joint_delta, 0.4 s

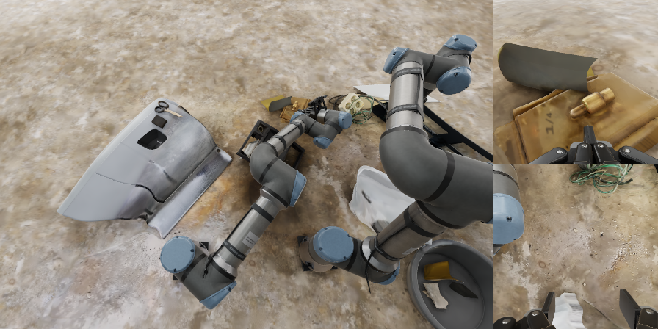R joints -115 -105 -78 -92 95 -33, 474 -605 291, -6 13 -99, 12 -98 -13, 70. L joints -133 -168 -32 -51 143 -66, 744 -312 28, 69 45 -57, 55 -84 1, 0. Camera -118 36 1047, 47 -3 -88, -6 -100 0

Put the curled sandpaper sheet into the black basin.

R686481505541476300499 L500500497499498500500
